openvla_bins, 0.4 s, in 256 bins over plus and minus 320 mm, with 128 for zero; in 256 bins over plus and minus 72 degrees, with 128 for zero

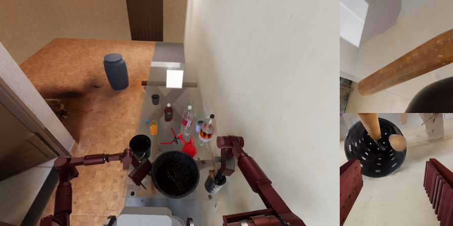R 303 310 907, -1 62 79, 20 -77 60, 45. L -147 491 1095, 40 82 41, 59 -58 56, 90. Camera 1160, 3 -68 -73

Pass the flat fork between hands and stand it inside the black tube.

128 128 128 128 128 128 124 125 130 126 128 128 128 249
